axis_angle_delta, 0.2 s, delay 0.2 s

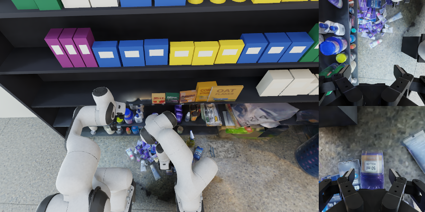R 185 -112 -191, -16 -20 -97, 1 98 -21, 68. L 334 231 319, 2 -2 -100, -100 -3 -2, 85. Camera -165 -40 1250, 56 0 -83, -1 -100 0

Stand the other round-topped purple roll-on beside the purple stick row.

right position: -0.3 -0.5 -2.8; rotation: 0.80 -0.42 0.43 0.3; gripper: 6.4
